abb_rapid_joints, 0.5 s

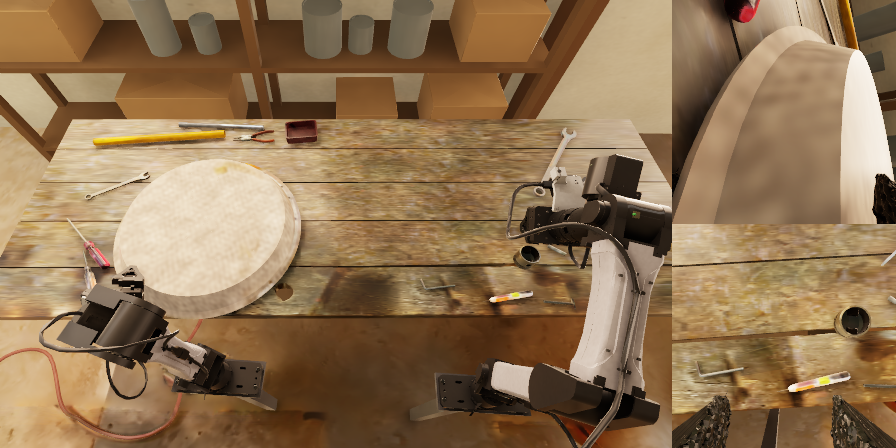R joints -14 77 99 -84 -7 -11, 274 -354 308, 47 1 -88, -1 -100 -1, 51. L joints 75 93 16 42 46 -40, 202 571 51, 85 35 -39, 48 -23 85, 94. Camera -114 27 930, 51 3 -86, 6 -100 0
T_ROB_R: MoveAbsJ [-13.6,76.5,98.8,-84.4,-6.5,-11.5], vmax, fine, tool0;
T_ROB_R: g_MoveTo 51.2;
T_ROB_L: MoveAbsJ [74.6,92.8,16.4,42.1,45.7,-39.6], vmax, fine, tool0;
T_ROB_L: g_MoveTo 94.0;

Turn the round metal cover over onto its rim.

T_ROB_R: g_MoveTo 51.3;
T_ROB_L: MoveAbsJ [86.4,88.4,28.9,14.8,54.8,-24.2], vmax, fine, tool0;
